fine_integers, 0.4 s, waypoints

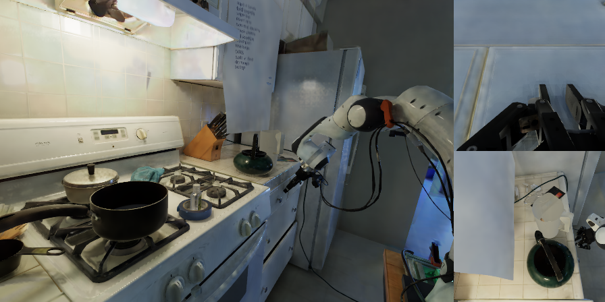R 591 -511 88, 53 0 -85, 0 100 0, 25. Camera 259 671 544, 53 -82 -22, -83 -55 8
59147,-51064,8754,38,25833,-58,2485

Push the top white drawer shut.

61067,-51539,9010,61,25693,1,2455
